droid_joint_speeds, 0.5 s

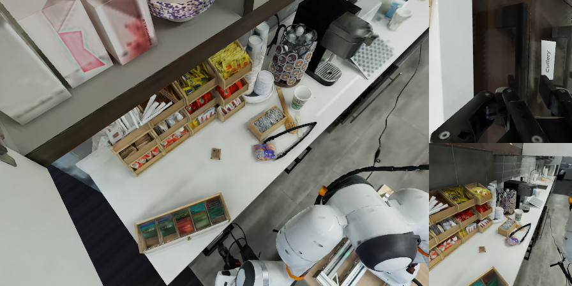R joints 35 52 28 -108 -94 120 42, 393 463 -72, 64 -19 -74, -76 -3 -65, 33. Camera 390 517 1037, 33 -29 -90, -65 -76 0

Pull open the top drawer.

[0.00, 0.15, -0.11, 0.15, -0.08, 0.09, -0.01, 0.62]
